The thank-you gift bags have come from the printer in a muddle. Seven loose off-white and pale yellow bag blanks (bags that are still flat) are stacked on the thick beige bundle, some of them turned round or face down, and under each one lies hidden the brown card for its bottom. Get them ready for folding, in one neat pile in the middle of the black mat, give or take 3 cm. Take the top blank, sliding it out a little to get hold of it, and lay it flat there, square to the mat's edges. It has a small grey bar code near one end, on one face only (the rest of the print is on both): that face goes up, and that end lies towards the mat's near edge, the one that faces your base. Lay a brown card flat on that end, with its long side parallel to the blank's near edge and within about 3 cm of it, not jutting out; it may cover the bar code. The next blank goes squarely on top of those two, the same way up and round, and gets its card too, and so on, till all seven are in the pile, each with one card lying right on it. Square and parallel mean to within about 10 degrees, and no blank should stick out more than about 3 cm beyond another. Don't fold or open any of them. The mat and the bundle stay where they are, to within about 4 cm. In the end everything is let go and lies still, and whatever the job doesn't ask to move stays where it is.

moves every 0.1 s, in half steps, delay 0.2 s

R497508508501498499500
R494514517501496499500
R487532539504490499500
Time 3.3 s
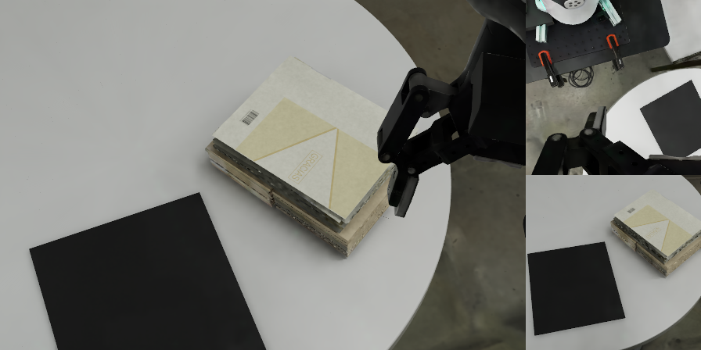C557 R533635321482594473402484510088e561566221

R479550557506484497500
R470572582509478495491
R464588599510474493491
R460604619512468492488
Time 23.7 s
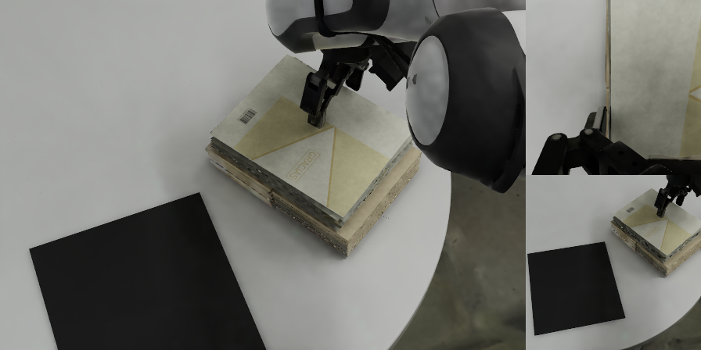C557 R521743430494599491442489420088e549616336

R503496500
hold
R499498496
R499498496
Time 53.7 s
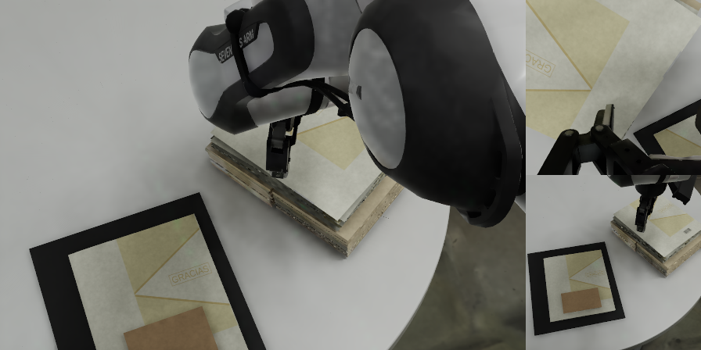C557 R506729405499600499479498402076e538590321

R564548607486566505509
R553552593488554505500
R529558563491536505500
R511560541491522505500
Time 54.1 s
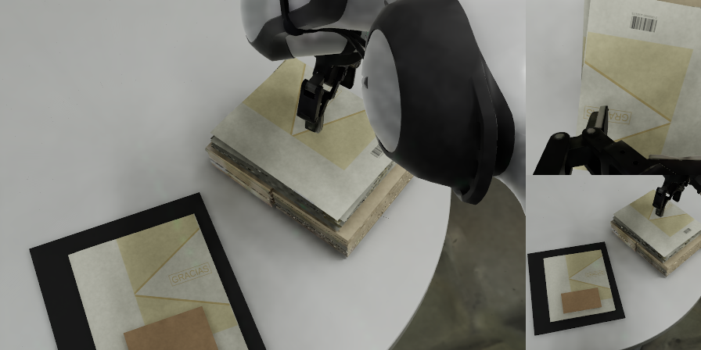C557 R520733423497600495448495415086e541601328

R496552522493514504500
R492542512493510504500
R491526508494510505500
R493512504494508505500
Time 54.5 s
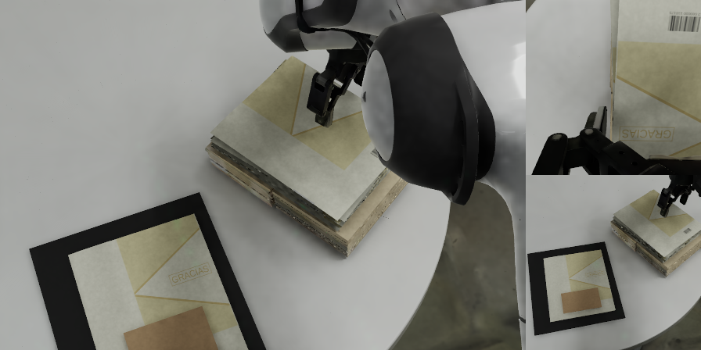C557 R524741429496600494441493420088e542611333

R493502501494508505500
R493498498494508505500
R493498498494508505500
R494500497494508505500
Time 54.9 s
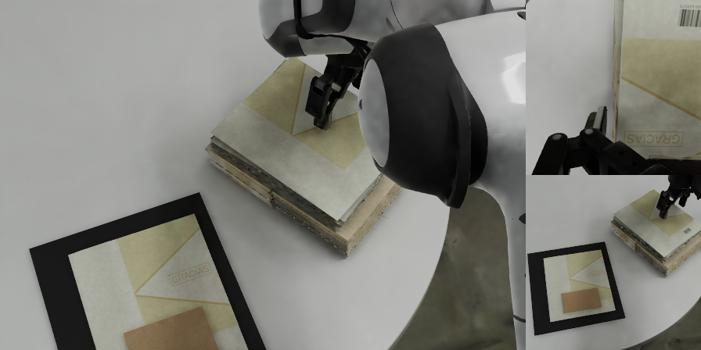C557 R524744430496600494440493420088e542614334

R496500498496506504500
hold
hold
hold
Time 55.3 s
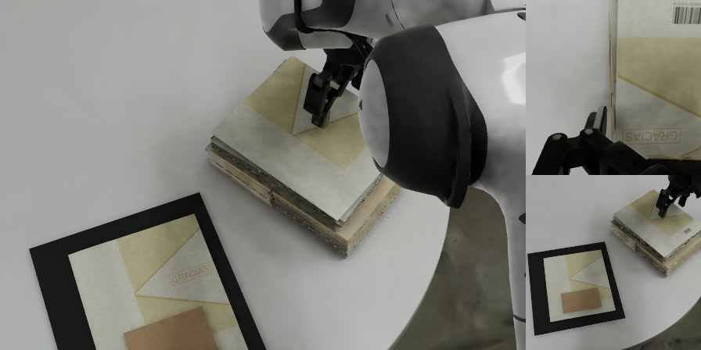C557 R523743430495600493438491422088e542615334

hold
hold
hold
hold
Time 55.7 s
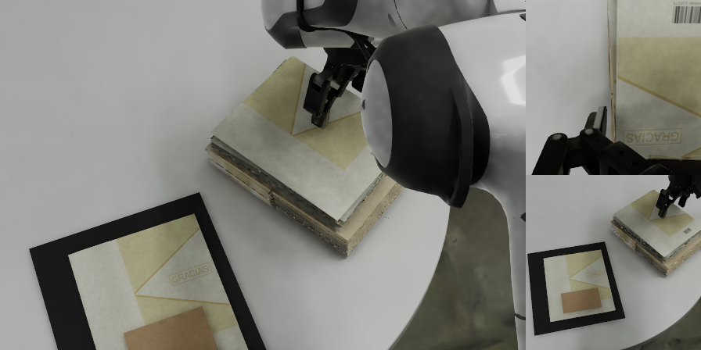C557 R523743430494599492437490423088e543615335

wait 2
R499500496
R497502494
R495502491
R495502488
R493502487
R494502484
R494502481
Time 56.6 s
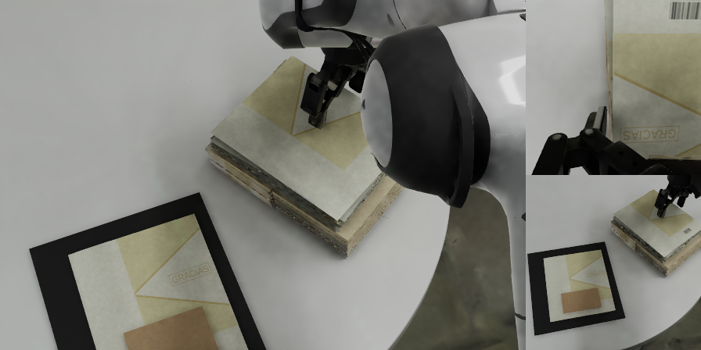C557 R522743430493599492438489423088e542615335

R494502479
R494500479
R494498479
R491496478
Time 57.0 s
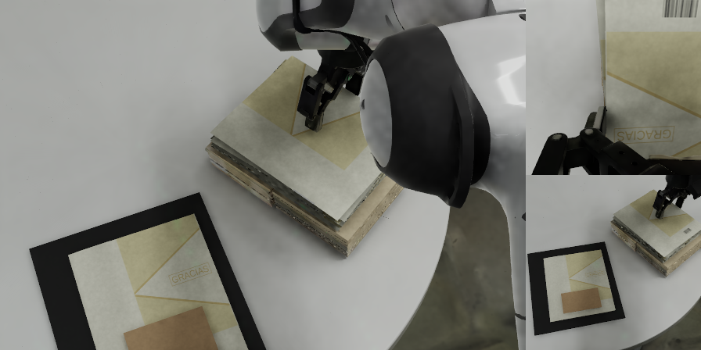C557 R521744429493599491438489423088e542615335

R490496477
R490494474
R490492471
R488492470
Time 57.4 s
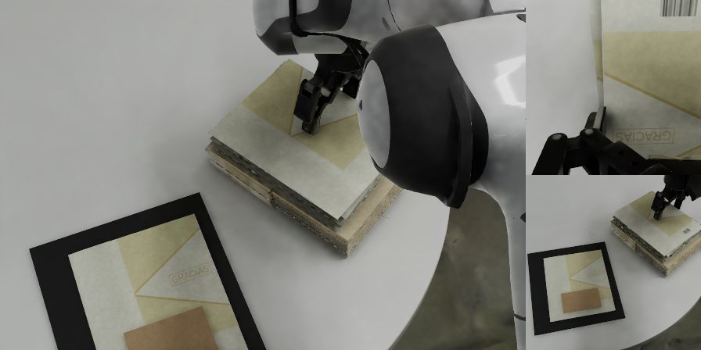C557 R520745428493599491438488423088e542615334

R489490467
R489490467
R489490467
R489490467
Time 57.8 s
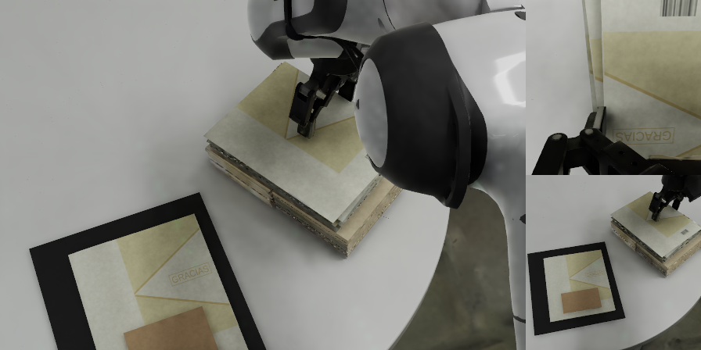C557 R518745426493599491438489423088e541614334

R490488468
R493484469
R494480470
R490468466
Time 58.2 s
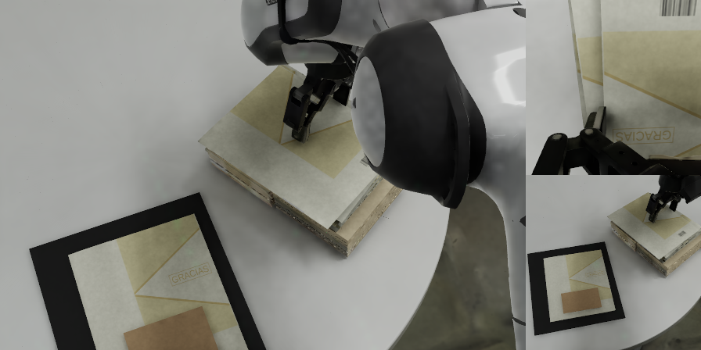C557 R516744424493599491438489423088e541612333

R487454463
R473442456513500488495
R464432452523500481495
R447432443548498458481
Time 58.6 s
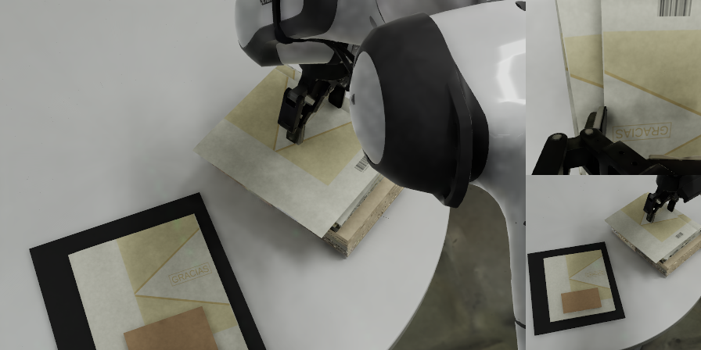C557 R514742422493599491438489423087e539609331

R446440436563498444485
R454450436556498451488
R455462425553498457487
R480466440541500470488
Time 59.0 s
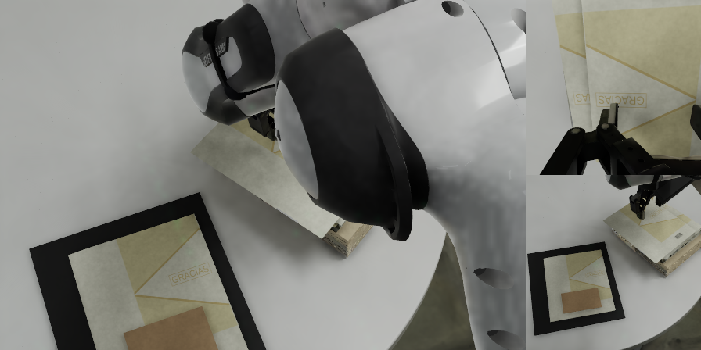C557 R505735419512599512438517423068e526600323

R490474442547500468491
R495474456539500475500
R491482440547498468490
R492486450536498475490
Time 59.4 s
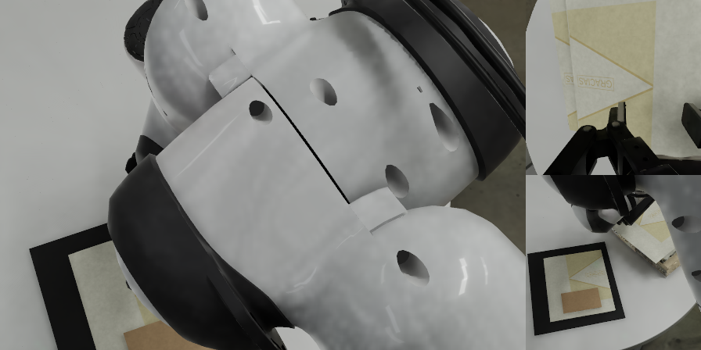C557 R497732411530590533443544431055e504598307

R487488430547496468490
R513500414551496464492
R541510397555494460492
R559522399548494464489
